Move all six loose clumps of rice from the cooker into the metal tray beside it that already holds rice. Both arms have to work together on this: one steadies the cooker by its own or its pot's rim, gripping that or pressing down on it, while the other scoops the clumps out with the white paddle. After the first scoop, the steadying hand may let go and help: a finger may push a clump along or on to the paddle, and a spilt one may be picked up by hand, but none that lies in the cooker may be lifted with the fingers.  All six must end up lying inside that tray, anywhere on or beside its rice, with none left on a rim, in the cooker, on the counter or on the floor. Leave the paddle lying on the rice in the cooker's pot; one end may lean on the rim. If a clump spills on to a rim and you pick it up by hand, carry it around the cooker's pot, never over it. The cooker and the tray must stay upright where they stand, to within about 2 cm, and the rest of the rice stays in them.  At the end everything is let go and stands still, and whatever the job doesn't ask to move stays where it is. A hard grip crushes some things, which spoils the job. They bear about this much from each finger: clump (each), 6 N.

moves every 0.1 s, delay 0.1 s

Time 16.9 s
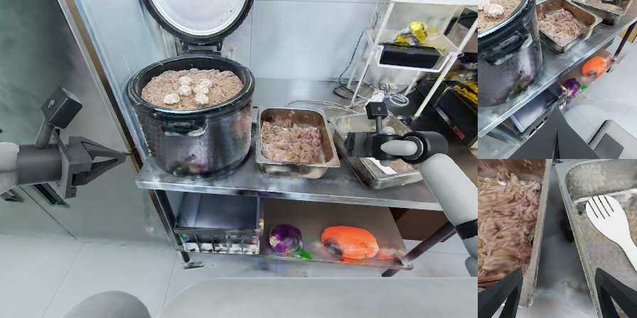C546 R586619377500564577600500500064e599590261 L448577320564550559567501426000e422577208

B515513497
B515513497
B515513497
B515513497
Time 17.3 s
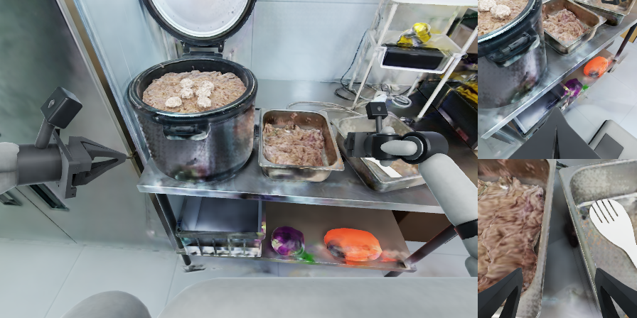C546 R589615379500564577600500500064e602585263 L452573322564550559567501426000e426572209

B514512497
B514512497
B514512497
B515512497
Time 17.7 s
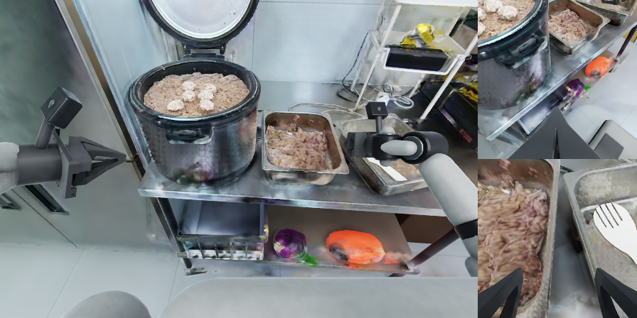C546 R589615384501564577600500499064e600586268 L451573328564550558567501425000e423572216

B515513497
B515513497
B515513497
B515513497
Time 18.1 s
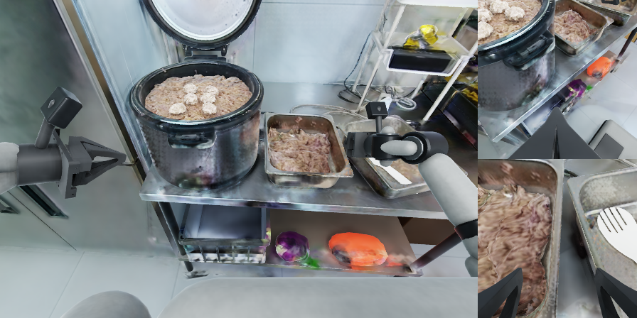C546 R587619383500564577600500500064e600589267 L450577325564550559567501426000e424576213

B515512497
B514512497
B514512497
B514513497
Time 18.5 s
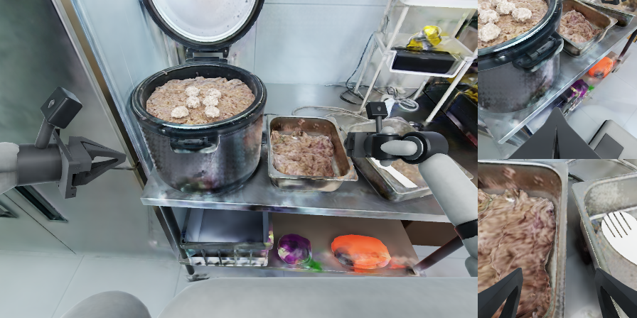C545 R587616381500564577600500500064e600586265 L450574324564550559567501426000e423573212

B515513498
B515513498
B515513497
B515512497
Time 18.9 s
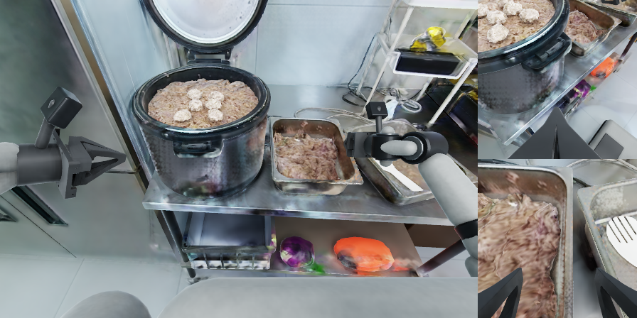C546 R585619382500564577600500500064e597589266 L447577325564550559567501426000e421576212

B514512497
B514512497
B514512497
B515513497
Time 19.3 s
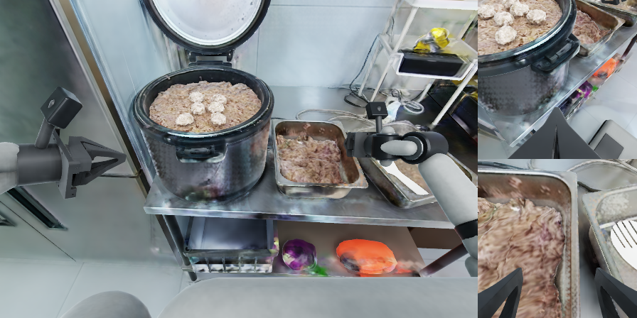C546 R588618380501564577600500499064e599588264 L449576325564550558566501425000e421575213

B515513497
B515513497
B515513497
B515512497
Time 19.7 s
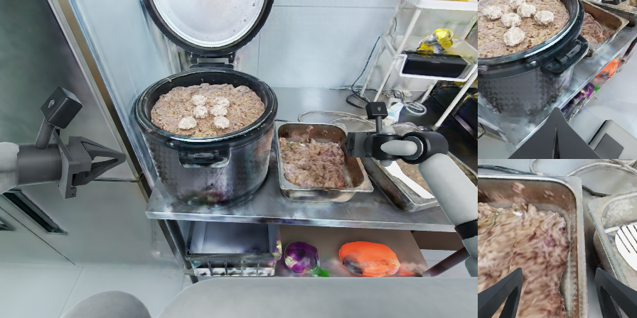C546 R588619380501564577600500499064e601589264 L451577324564550558567501426000e424576211

B515512497
B514512497
B514513497
B514513497
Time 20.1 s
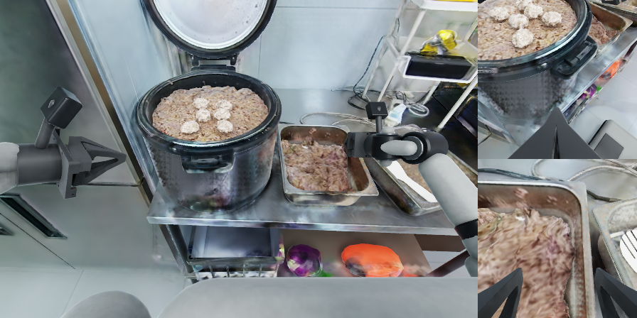C546 R586619383500564577600500501064e599589267 L449577325563550559568501427000e423576212

B515513497
B515513497
B515512497
B515512497
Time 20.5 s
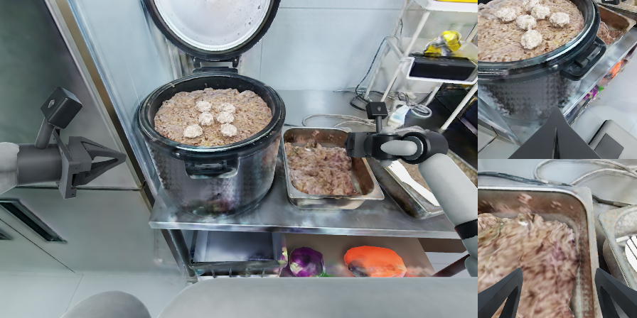C545 R588618382501564577600500499064e599589266 L449576327564550558566501425000e422576215

B514512497
B514512497
B514513497
B515513497
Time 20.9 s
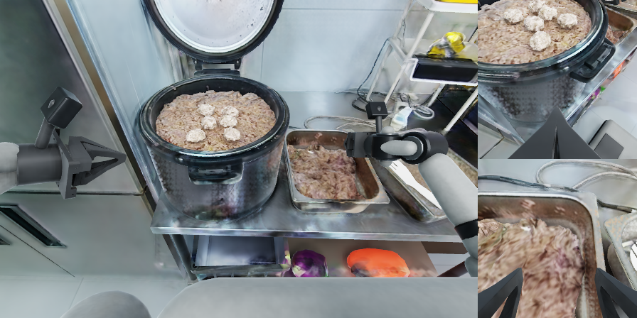C545 R589619383500564577600500500064e602589267 L451577326564550559567501426000e425576214

B515513497
B515513497
B515512497
B514512498
